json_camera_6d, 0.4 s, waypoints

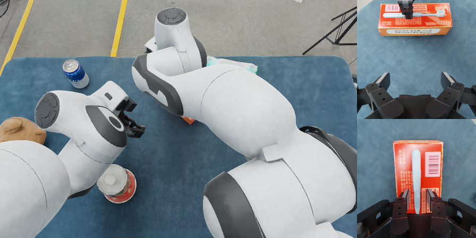R -21 -116 893, -1 38 92, 69 -67 29, 30. L -142 0 780, 31 5 95, 71 65 -27, 85. Camera 859, 1 -39 -92
{"right": {"position": [-0.021, -0.116, 0.893], "rotation": [-0.728, -0.637, 0.253, 0.685, -0.669, 0.289], "gripper": 0.030}, "left": {"position": [-0.142, 0.000, 0.780], "rotation": [0.627, -0.761, -0.169, 0.712, 0.647, -0.271], "gripper": 0.085}}

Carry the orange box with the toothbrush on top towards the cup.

{"right": {"position": [0.005, -0.141, 0.884], "rotation": [-0.294, -0.843, 0.451, 0.955, -0.244, 0.166], "gripper": 0.081}, "left": {"position": [-0.138, -0.003, 0.787], "rotation": [0.625, -0.762, -0.167, 0.715, 0.645, -0.270], "gripper": 0.085}}
